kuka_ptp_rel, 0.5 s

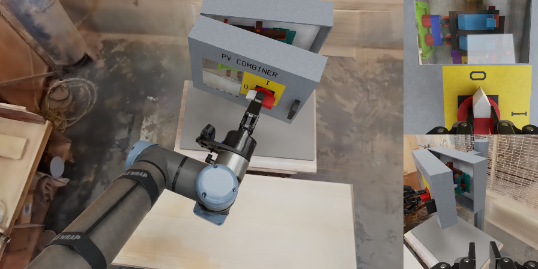R joints -107 -75 -130 -19 137 -35, 448 -401 1265, 68 55 -48, 63 -78 -1, 20. L joints -109 -106 -116 -137 -87 90, 591 -28 1122, 93 -37 0, -1 0 100, 21. Camera 247 80 1769, 35 5 -94, 5 -100 -3

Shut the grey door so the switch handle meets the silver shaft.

R: PTP_REL {A1 0.03, A2 0.00, A3 0.01, A4 0.00, A5 0.00, A6 0.17}
R: GRIP(20.0)
L: PTP_REL {A1 -2.56, A2 -2.55, A3 3.62, A4 -1.02, A5 -6.17, A6 0.05}
L: GRIP(20.9)
